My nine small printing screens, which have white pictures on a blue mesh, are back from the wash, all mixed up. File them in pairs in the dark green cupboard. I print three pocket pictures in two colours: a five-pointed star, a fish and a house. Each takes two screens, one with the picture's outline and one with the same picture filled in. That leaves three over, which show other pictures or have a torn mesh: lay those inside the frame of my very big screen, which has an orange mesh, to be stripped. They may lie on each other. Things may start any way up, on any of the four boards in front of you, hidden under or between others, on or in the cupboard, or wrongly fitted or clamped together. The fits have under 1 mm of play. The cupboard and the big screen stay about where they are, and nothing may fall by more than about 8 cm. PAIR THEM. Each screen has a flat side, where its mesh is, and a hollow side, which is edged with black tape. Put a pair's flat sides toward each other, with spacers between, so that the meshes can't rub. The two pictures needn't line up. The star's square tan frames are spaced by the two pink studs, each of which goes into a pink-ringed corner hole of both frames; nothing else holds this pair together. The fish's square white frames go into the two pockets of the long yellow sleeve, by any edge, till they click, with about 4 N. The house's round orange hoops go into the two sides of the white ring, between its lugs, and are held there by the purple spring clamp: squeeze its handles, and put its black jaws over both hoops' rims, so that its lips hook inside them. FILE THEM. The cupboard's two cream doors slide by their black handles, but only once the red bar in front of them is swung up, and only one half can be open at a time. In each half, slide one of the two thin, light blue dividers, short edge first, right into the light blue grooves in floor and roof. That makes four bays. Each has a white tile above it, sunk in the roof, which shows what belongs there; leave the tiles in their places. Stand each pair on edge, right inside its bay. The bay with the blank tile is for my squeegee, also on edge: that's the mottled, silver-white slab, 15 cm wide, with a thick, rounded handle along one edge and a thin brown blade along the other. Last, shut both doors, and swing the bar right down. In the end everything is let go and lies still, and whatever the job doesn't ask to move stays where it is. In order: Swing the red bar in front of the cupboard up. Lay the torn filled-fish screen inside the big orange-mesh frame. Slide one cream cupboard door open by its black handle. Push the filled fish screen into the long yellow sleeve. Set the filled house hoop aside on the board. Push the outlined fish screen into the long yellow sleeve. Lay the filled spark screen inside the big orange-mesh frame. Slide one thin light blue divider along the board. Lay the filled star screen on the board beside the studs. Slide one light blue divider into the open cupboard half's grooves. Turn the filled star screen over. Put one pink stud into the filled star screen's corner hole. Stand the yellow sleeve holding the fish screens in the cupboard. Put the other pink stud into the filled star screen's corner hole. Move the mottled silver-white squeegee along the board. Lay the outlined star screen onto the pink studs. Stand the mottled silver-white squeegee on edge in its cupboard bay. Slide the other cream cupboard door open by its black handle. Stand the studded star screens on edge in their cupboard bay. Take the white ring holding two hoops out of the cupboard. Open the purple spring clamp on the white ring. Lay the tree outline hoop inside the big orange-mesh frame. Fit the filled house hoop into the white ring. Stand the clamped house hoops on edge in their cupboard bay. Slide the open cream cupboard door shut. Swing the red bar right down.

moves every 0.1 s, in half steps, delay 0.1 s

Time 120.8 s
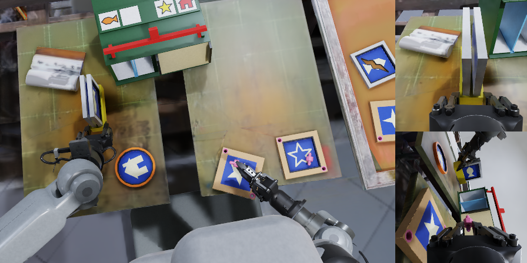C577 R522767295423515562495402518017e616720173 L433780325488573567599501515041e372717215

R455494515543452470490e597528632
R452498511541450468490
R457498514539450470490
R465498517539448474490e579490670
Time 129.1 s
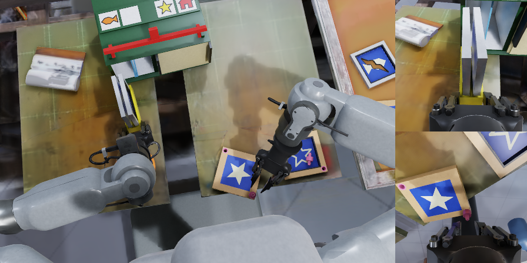C577 R539773277469581451586502449029e636689274 L458779324482575563596499529041e382719250

L507518505503502505490
Re497486506 L502506500
Re497488506
hold
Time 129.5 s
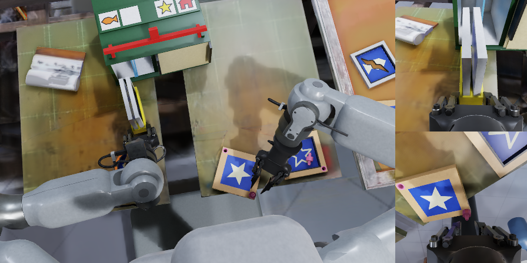C577 R539773277469581450586502449029e636688274 L460783325481573565596501527041e384719254

hold
hold
hold
hold
hold
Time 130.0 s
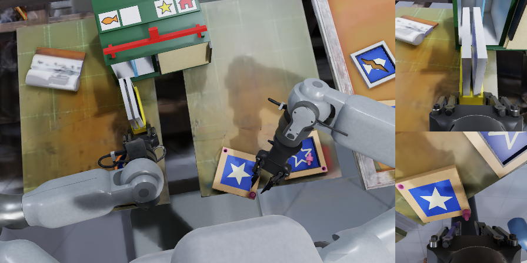C577 R539773277469581450586502449029e636687274 L460783325481573565596501527041e384719254

hold
L497500506
L496500510
L496498512
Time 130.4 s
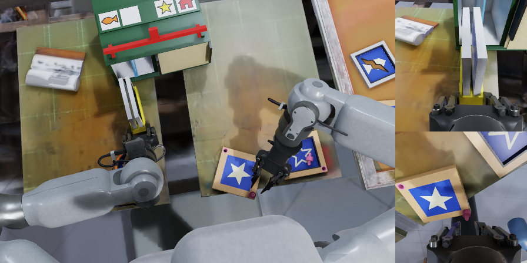C577 R539773277469581450586502449029e636687274 L460783325480573565596502527041e384719254

L499498508e498476512
L499498508e498472514
L498498510
L498500510
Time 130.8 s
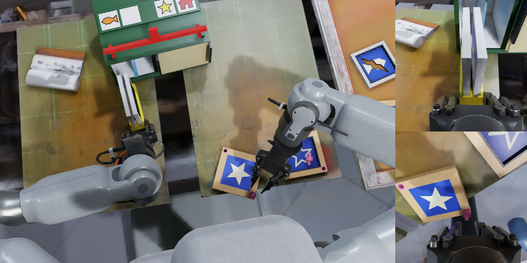C577 R539773277469581450586502449029e636687274 L459782327480573565596501528041e383716255

L501502508
L499500508e498476510
L500498510500502500490e498470514
L498498512
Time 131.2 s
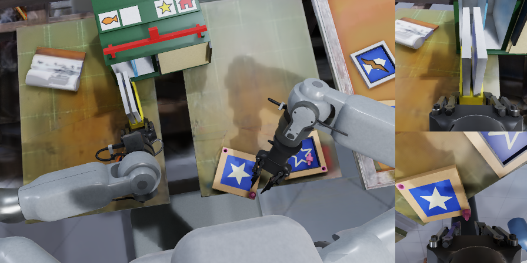C577 R539773277469581450586502449029e636687274 L458782329480573565596501527041e383713256

L499502506
L499502506
L499500508e498474510
L498500512e498468512
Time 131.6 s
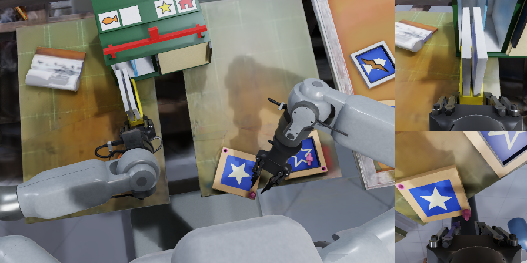C577 R539773277469581450586502449029e636687274 L458782330481573565596502527041e383711257

L498498510
L499500506500502500490
L499502508
L495502509e501478508
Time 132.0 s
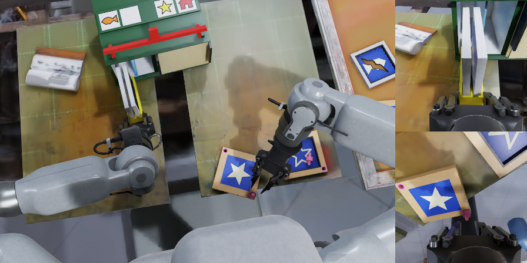C577 R539773277469581450586502449029e636687274 L458782332481573566596502526041e383707259

L496500510e502472512
L498498512
L498500512
L498502510
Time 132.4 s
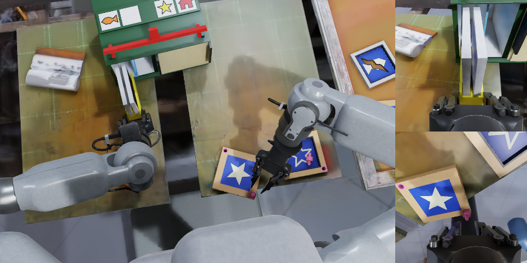C577 R539773277469581450586502449029e636687274 L457782335481573566596502526041e383703260

L500502510
L500500512e504476513
L500500512e504472513
L496498514
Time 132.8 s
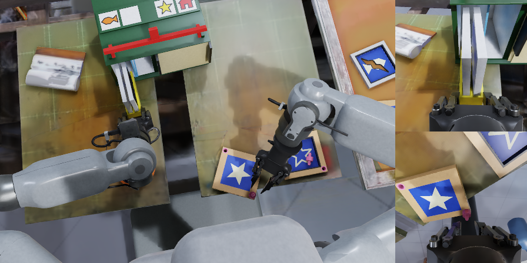C577 R539773277469581450586502449029e636687274 L456782337481573566596501526041e384701261

L499502506
hold
hold
hold
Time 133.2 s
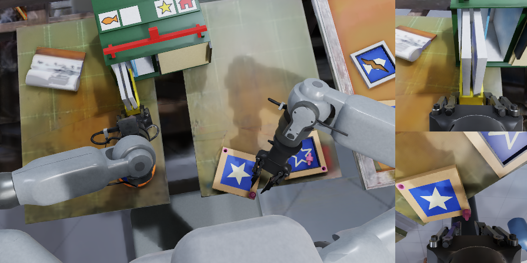C577 R539773277469581450586502449029e636687274 L456782338481573566596502526041e384700262

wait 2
L495502517
L490502537
L484498550
L486494552
L484494550e508482513
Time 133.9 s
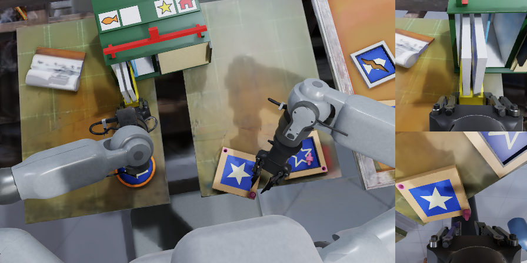C577 R539773277469581450586502449029e636687274 L454783345481573565597502526041e385699263

L487496545e508482513
L487498530
L490500523
L492500523
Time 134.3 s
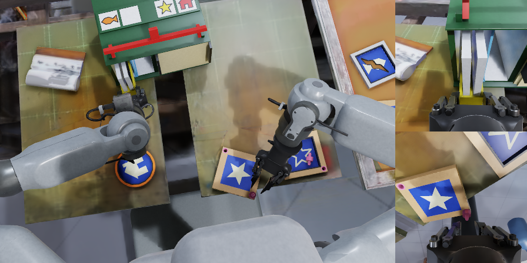C577 R539773277469581450586502449029e636687274 L452782352481573566597501526041e386697265

L494498523
L495498519
L498496516
L498496510
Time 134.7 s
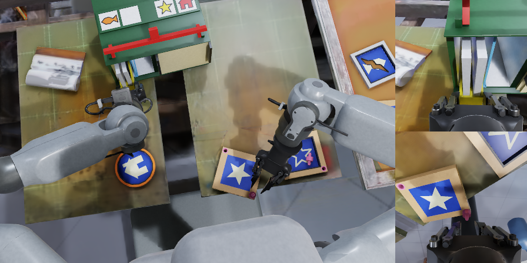C577 R539773277469581450586502449029e636687274 L451782356481573565597502526041e387697266

L498496510
L498498512
L498498514
L498498514
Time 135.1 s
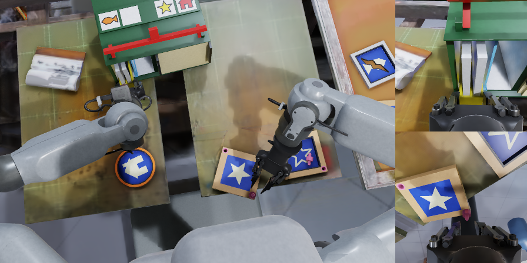C577 R539773277469581450586502449029e636687274 L450783358481573565597502526041e387697267

L499498508
L499498504
hold
hold
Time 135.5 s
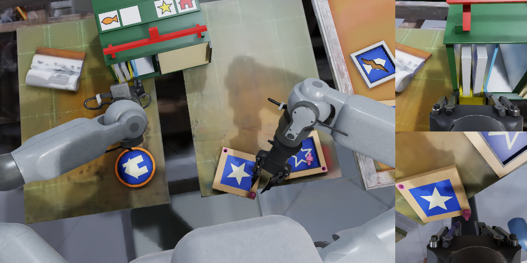C577 R539773277469581450586502449029e636687274 L450783359481573565597502526041e387697267

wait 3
L502498500500500500514
L500498500500500500506
hold
hold
L498504498
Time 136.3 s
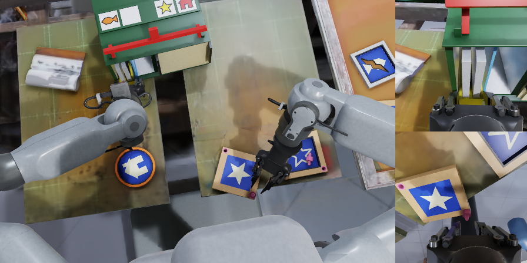C577 R539773277469581450586502449029e636687274 L450782359481573566597501526047e387697267

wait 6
L504500486
L508500477
L512502474
L508502485
L506500487
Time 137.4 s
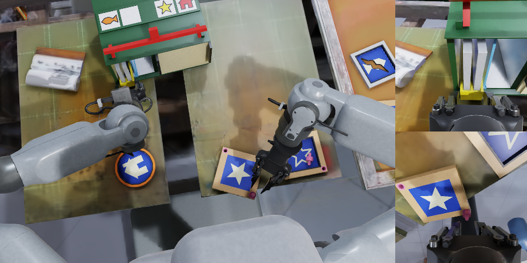C577 R539773277469581450586502449029e636687274 L451782356481573566596502526047e386697266

L504498486
L506500485
L506500487
L506500487
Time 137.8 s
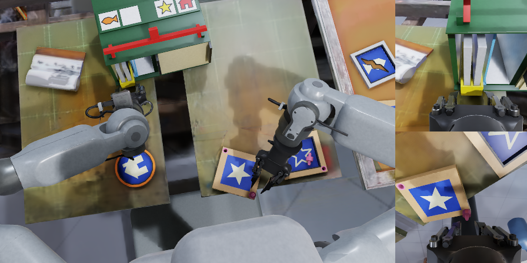C577 R539773277469581450586502449029e636687274 L451782354481573566596502526047e386697266

L506500487
L505500491
L505502495e501488504
L503500496e501488504
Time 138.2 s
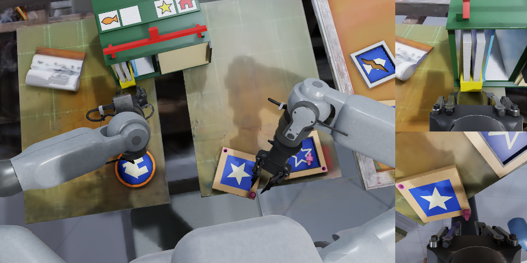C577 R539773277469581450586502449029e636687274 L452782352481573565596502526047e386697265

L506496501
L506496501
L504498501
L504498501
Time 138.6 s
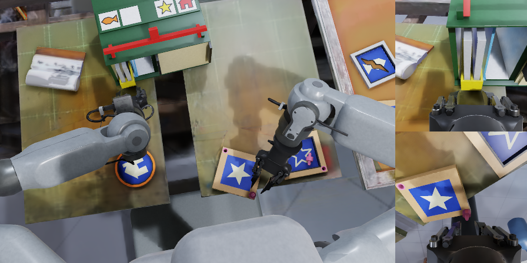C577 R539773277469581450586502449029e636687274 L452782351481573565596502526047e386696266

hold
hold
L500496502500500500480
L500494502500500500480
L499494504500500500487
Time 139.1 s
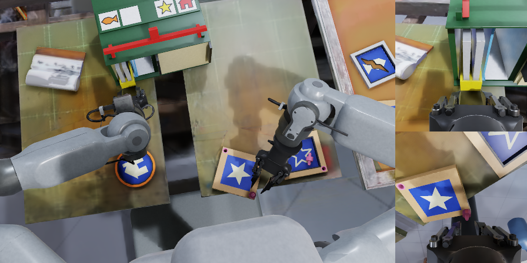C577 R539773277469581450586502449029e636687274 L452782351481573565596502526030e386695266

L499494506
L496496516
L492498527
L489498533
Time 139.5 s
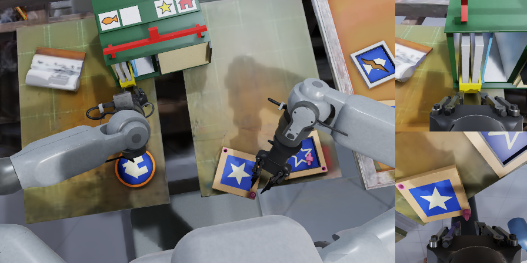C577 R539773277469581450586502449029e636687274 L452781353481573565597502526028e386695266

L489498533
L491496521
L491498519e505490507
L493498521e507490509
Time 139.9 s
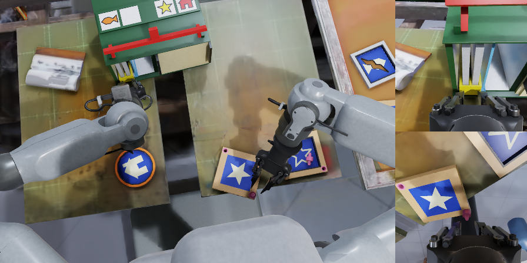C577 R539773277469581450586502449029e636687274 L451781358482573565597501526028e387694268

L489498521
L492500511
L492502511
L494502513
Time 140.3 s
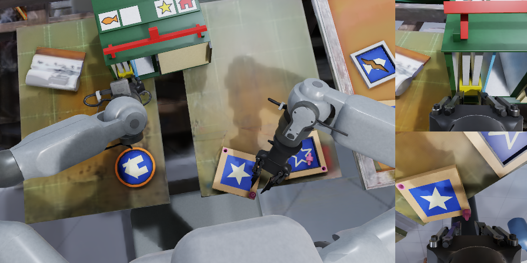C577 R539773277469581450586502449029e636687274 L450781361481573566597501526028e388693268

L492500513
L492500513
L494500515
L494498511
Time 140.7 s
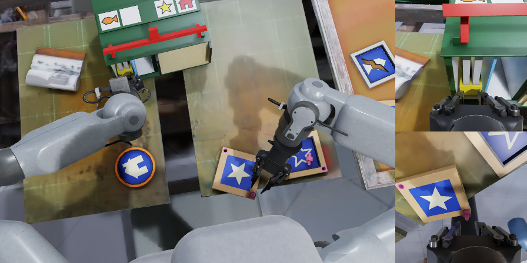C577 R539773277469581450586502449029e636687274 L450781363481573565597502526028e388693269

L495498505
L497498504
L497498504
L495498503
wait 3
R501502504500506502500 L505496481502500500520
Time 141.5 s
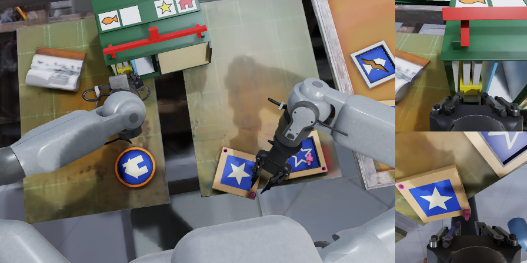C577 R539773277469581450586502449029e636687273 L449781364481573565597502526028e388693269

R503504509497512506500 L510490459500500500520
R504506513494522511500 L520490434498502500514
R507510519494532515500 L524488427
R512514526491542519500 L521494443501508504500
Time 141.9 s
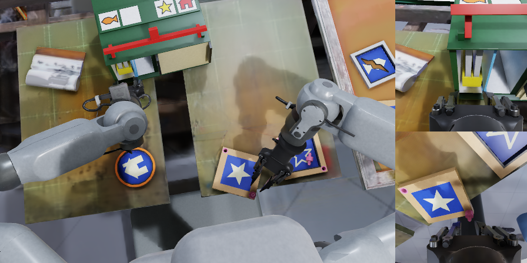C577 R538774279457577453578507438029e640689266 L451778354480573566596502527047e386693266

R514514528489548521500 L513498466501512506500
R519514531489554521500 L502502474502518512500
R521512534490556523500 L497500479505524519500
R523512534491556521500 L479502479506532525500
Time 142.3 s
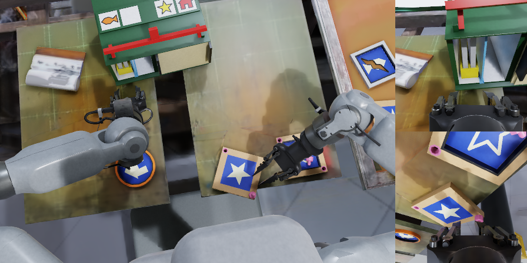C577 R540775286430565469551513415029e645692248 L452777349482568571598510515047e383690262

R525510532491556521500 L462498482508540530500
R528506531493554521500 L433498486505542533500
R532506529493556519500 L418496491503542535500
R534502530493556517500e493512390 L405492499501538535500
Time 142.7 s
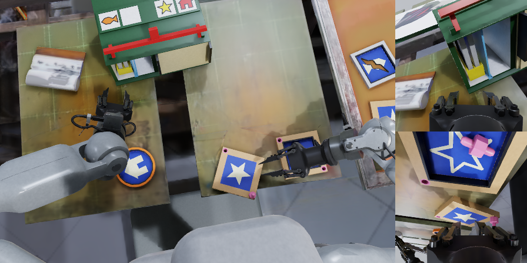C577 R544776294414552497512514402029e646693228 L440775348491561579593534485047e377686250

R534500526493556517500e487510389 L402492503501536535500
R534494528497556518500 L399492509501534533500
R537494520497556518500 L402496507499532532500
R540496514496558516500 L403492509501532533500
